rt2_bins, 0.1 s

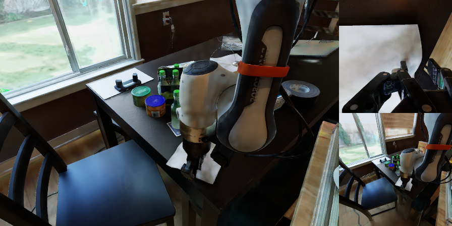R 377 156 24, 0 1 -100, -13 99 1, 36. Camera 183 499 551, 51 -62 -60, -79 -61 -4

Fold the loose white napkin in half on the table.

0 128 128 126 128 128 128 150
